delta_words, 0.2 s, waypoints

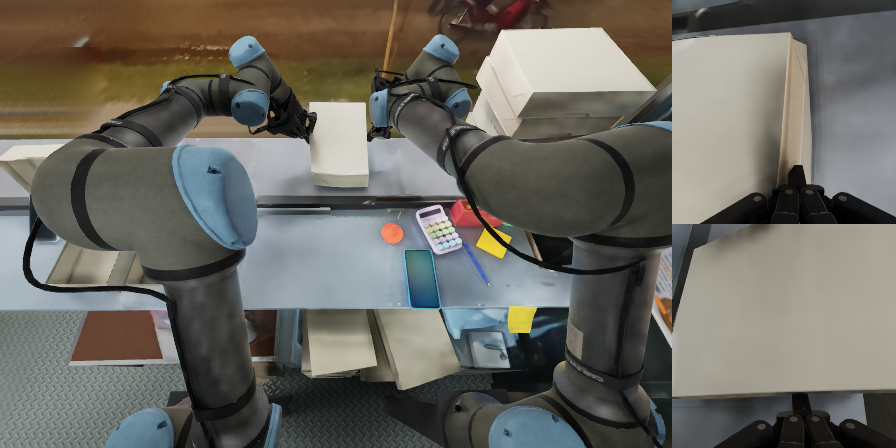R 99 645 680, -49 87 3, -2 -4 100, 0. L -92 645 674, 36 93 6, -93 37 -2, 0. Camera 737, -1 87 49, 100 1 0

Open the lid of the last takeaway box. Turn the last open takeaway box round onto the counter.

R left 7 up 29 near 9 tipaway 11 ccw 1 tipleft 1 open 1 L right 4 up 27 near 9 tipaway 11
